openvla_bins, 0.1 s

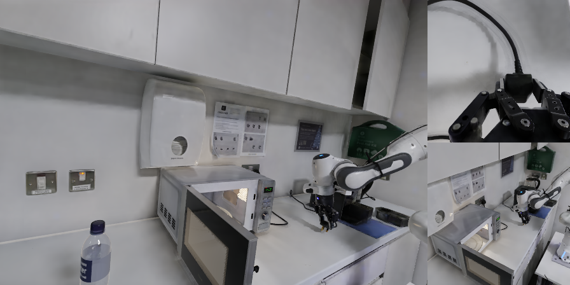R 540 390 994, 16 97 19, 30 13 -94, 47. Camera 484, 10 -99 -10

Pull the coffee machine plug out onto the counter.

127 134 129 128 129 129 20
